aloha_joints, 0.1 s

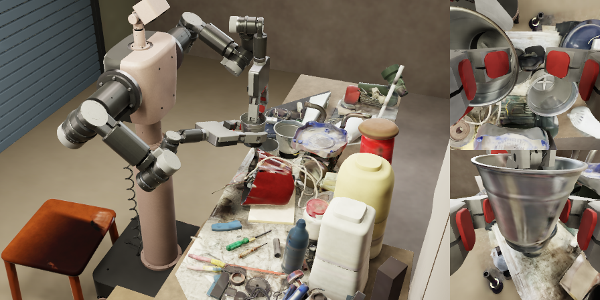R joints -45 97 -11 -84 156 -39 -103, 369 205 171, 47 82 -31, 87 -50 0, 93. L joints -154 -99 137 -93 -56 137 103, 369 263 187, 0 5 -100, 5 100 5, 19. Camera 883 -1532 1310, -29 77 -56, 94 35 0
[-2.685, -1.736, 2.384, -1.630, -0.981, 2.392, 1.796, 0.18, -0.783, 1.693, -0.197, -1.460, 2.722, -0.676, -1.792, 0.87]

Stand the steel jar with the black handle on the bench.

[-2.685, -1.733, 2.382, -1.630, -0.981, 2.393, 1.809, 0.09, -0.780, 1.696, -0.196, -1.458, 2.722, -0.680, -1.789, 0.84]
